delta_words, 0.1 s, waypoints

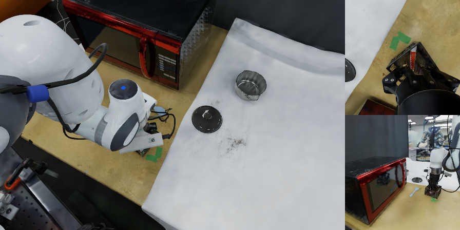R -121 815 311, -1 100 1, -98 0 -21, 26. Camera 830, 0 89 45, 100 0 0

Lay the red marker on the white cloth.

R tipaway 0 close 1
